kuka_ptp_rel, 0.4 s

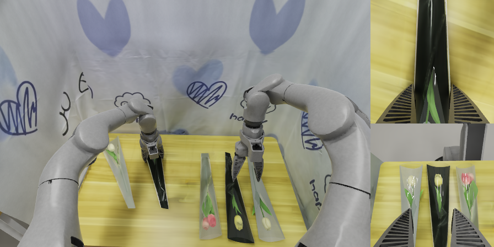R joints 53 -24 -154 -69 24 73 59, 432 -227 169, -29 -3 -96, 0 100 -3, 86. L joints -27 18 133 -48 1 -41 -48, 631 187 16, 12 4 -99, -31 95 0, 77. Camera -51 -7 937, 71 3 -70, 4 -100 -1

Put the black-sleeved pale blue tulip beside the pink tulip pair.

R: GRIP(87.1)
L: PTP_REL {A1 -10.95, A2 6.37, A3 0.38, A4 -16.60, A5 -0.99, A6 1.53, A7 -3.29}
L: GRIP(75.6)
